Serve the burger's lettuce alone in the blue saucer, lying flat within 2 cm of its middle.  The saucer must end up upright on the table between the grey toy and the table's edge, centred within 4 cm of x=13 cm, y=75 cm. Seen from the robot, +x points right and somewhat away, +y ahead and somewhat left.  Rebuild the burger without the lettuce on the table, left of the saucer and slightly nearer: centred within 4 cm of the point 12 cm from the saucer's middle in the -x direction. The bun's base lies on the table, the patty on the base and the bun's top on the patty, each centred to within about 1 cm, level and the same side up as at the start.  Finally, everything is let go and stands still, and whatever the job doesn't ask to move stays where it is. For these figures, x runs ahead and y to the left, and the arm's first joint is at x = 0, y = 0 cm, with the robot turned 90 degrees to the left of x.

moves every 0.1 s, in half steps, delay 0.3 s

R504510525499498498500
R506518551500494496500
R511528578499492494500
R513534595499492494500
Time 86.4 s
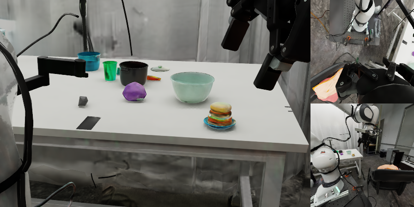C519 R527527358469593518477474594088e431448339

R513536599499494494500
R509526574
R510524571501498497500
R513524577503496496500
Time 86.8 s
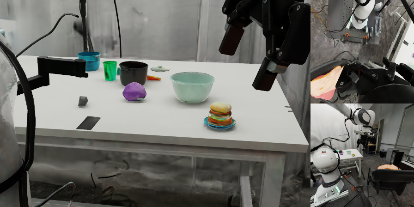C519 R529531368471594515471476593088e432448339

R514528589502496495500
R510524571
R509526574500498496500
R510526580502496495500
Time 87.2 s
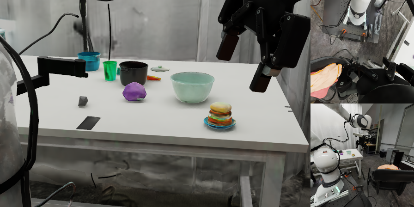C519 R530535378472595513467477592088e435447340

R511530591502496495500
R508524572
R510524576501498497500
R514524580503496496500
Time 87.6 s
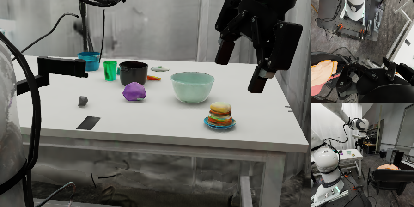C519 R532539389475596512462479590088e439446342

R516526593502494495500
R514518576
R514518580501498497500
R519518585503498496500
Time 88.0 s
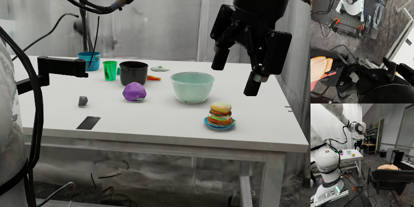C519 R533544400477597511458480589088e443445344

R521522597503496496500
R516516579
R515518582502496499500
R518520587501496497500
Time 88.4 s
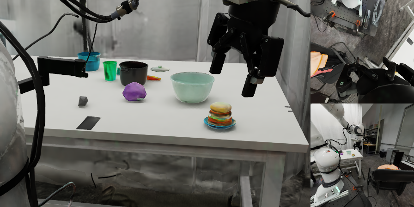C519 R534548410479597509454482587088e449445347

R521522597503496496500
R516518579
R517520581501496497500
R521522584500496496500
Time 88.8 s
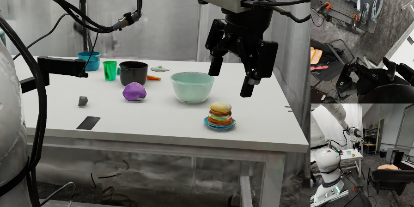C519 R535551419481598509451483586088e454445351

R523524594499494494500
R521518575497496495500
R521522577497494495500
R524524582497494495500
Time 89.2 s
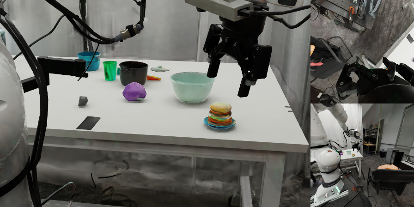C519 R536555432483598509448483583088e461446356

R525526593497494495500
R521520575498496496500
R521522579498496496500
R524524582497494495500
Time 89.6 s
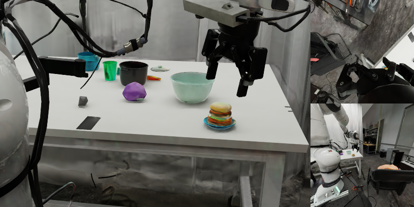C519 R538559443485599508444485581088e468447361

R525526593498494492500
R521522577497496495500
R522524581498496496500
R523526585499494494500
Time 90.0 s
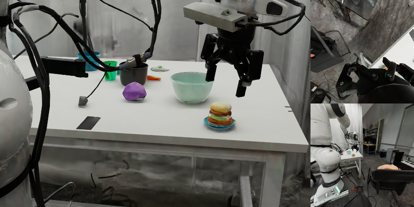C519 R539563453487599507440487579088e475450366

R527528596499494494500
R521522579499496494500
R520524582500496496500
R522526587499494494500
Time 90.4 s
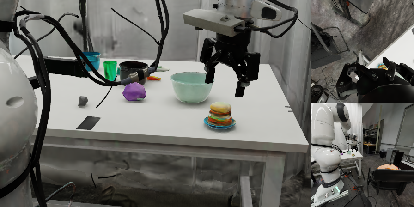C519 R541566462489599506438489577088e480454372

R525528597499494494500
R522522578499496494500
R522524581497496495500
R525526584497494495500
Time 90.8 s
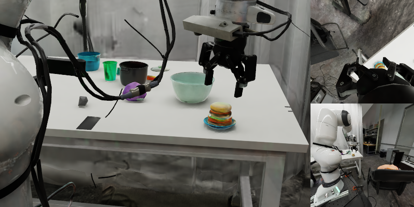C519 R542570475492600505434491574088e486459379

R526528595496494493500
R522522574495496496500
R522526574495496496500
R524526578495496496500
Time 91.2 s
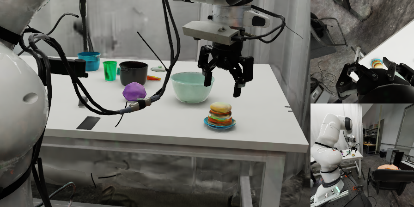C519 R544574486495600506430492571088e491466386

R527526587495494494500
R522522570495496494500
R521524572495496494500
R522524570495496494500
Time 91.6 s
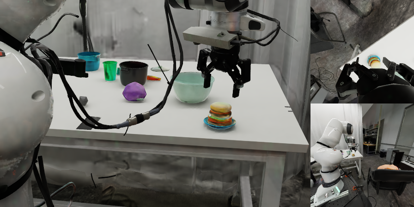C519 R545578496496600506428493569088e494473393

R524520569495496494500
R524520564495498494500
R522516552495498496500
R520512544495498496500
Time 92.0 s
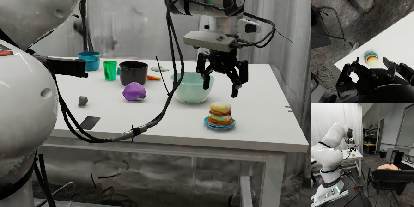C519 R547582508499600505425496566088e496483401

R519510537495498496500
R518506531495498496500
R516504528
R515504524
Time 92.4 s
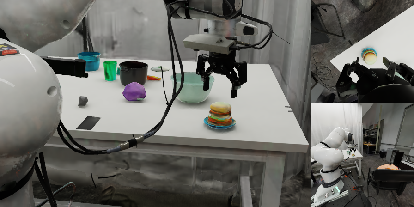C519 R548585515500600505424497565088e496492407

R514504522495498496500
R513504520495496496500
R511504517495496496500
R510502511
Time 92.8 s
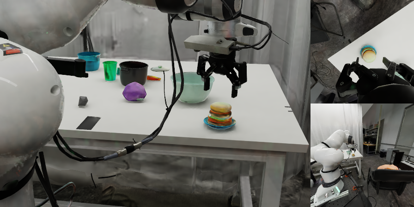C519 R549586519501600504424498565088e496498410

R512500505
R512498501
R511496499
R508496498
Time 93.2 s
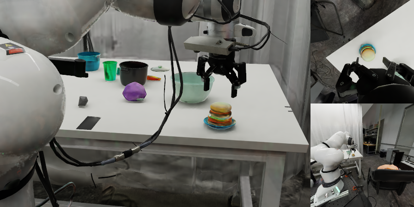C519 R549587521501600504423498564088e496503412

R506496499
hold
hold
hold
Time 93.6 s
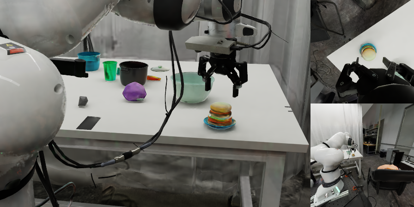C519 R550587521502600503423500564088e495504413

hold
hold
hold
hold
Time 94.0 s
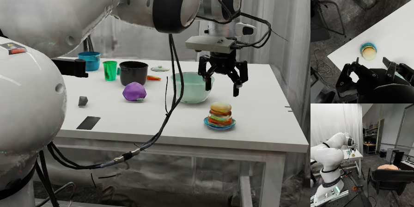C519 R550587521503600502422501563088e495506413

R499528503502500499500
R500556504
R501578506
R502584508
R503576510
R503558510505500497500
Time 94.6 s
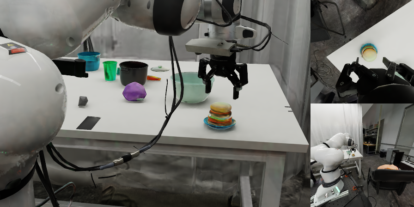C519 R550590521502600502422501563088e495507414

R504542512505502497493e503512501
R505530509505502497493
R505524509505502497495
R505522509505502497500
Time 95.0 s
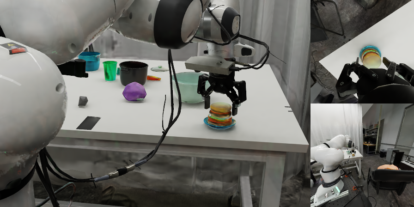C519 R550602521502600501422501563087e496512415

R503522510
R502522508
R502524508
R502520508
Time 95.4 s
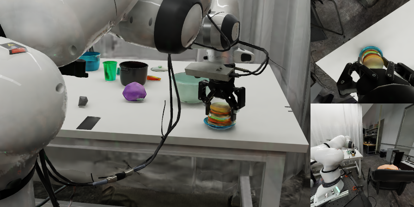C519 R550605521502600502422501563081e496514415

R505514509
R505508509
R505508509
R505508509
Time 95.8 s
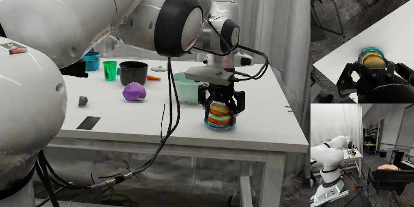C519 R550608521502600502422501563081e496515415

R505508509
R502508508
R500508504
R499508503
R498508501
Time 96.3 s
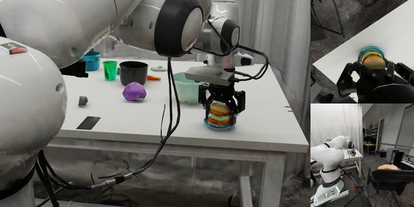C519 R551608522503600503422500563081e496515415

R497508499
R497508499
R497508499
R497508499500500500460
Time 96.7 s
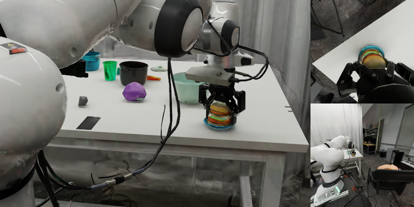C519 R551608522503600504422500563081e496515415

R497508499500500500460
R495510498500500500460
R492512497499500503460
R491512496499500503460
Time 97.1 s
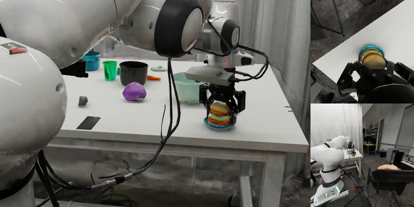C519 R551607522504600504422501563075e496515415

R491512496499500503460
R491512496
R491512496
R491512496
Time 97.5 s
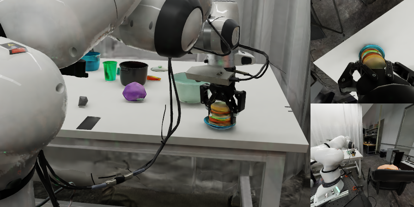C519 R552607523504600504422501563071e496515415

R491512496
R491492500
R489470505
R489452510
R489434513
R490440507
R489454501
R491470496
R491480491496502505490
R491482491496502506490
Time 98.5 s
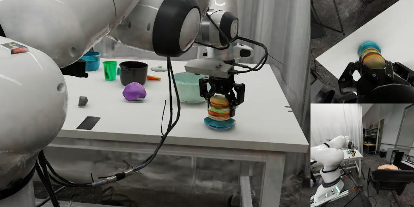C519 R551602525505600505422501563071e495515416

R491482491496502506490
R491482496
R490486498
R491492500
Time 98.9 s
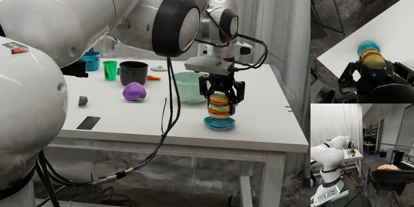C519 R551601525505600504422501563071e495515416

R494496501
hold
hold
hold
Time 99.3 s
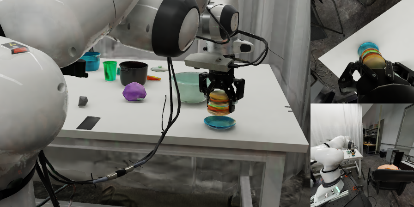C519 R551599524504600504423500563071e495515416

hold
R471502501500496500490
R441502503500492500490
R445502502499492498490
R431500497500492496490
